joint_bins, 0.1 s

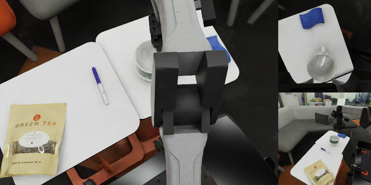R joints -29 149 142 -81 15 89, 440 -248 178, -10 -24 -97, -88 48 -3, 48. Camera 150 -1 750, 31 -20 -93, -53 -85 1

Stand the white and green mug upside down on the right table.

128 128 129 127 128 127 163
